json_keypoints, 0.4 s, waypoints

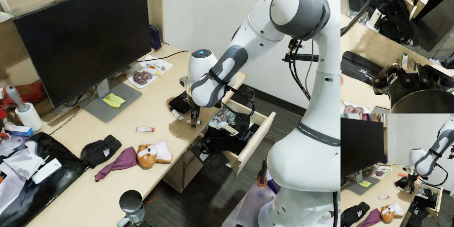R 482 -165 15, -1 1 -100, -56 83 1, 45. Camera 44 445 830, 48 -50 -72, -72 -69 0
{"arm": {"points": [482.9, -165.6, 134.7, 500.1, -191.8, 14.4, 463.9, -137.9, 15.0]}}

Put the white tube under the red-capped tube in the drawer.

{"arm": {"points": [482.5, -165.7, 134.1, 488.2, -173.9, 14.1, 477.1, -157.3, 14.1]}}
